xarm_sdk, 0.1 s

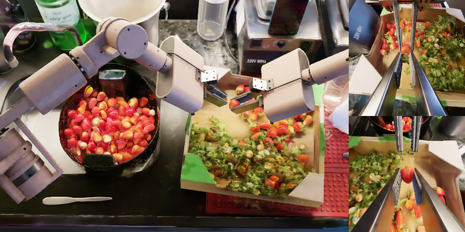R 510 -155 81, 5 70 -71, 100 -9 -2, 19. L 515 -109 107, -6 -70 -71, -100 8 1, 12. Camera 66 18 896, 46 -2 -89, -4 -100 0
right.set_servo_cartesian([509.7, -155.1, 80.9, -178.8, -44.7, 84.1])
right.set_gripper_position(192)
left.set_servo_cartesian([514.8, -109.4, 107.1, 179.3, -44.9, -94.1])
left.set_gripper_position(129)

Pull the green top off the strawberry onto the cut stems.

right.set_servo_cartesian([509.7, -155.1, 80.9, -178.7, -44.6, 84.1])
right.set_gripper_position(177)
left.set_servo_cartesian([514.0, -109.0, 105.7, 179.4, -45.1, -94.4])
left.set_gripper_position(89)
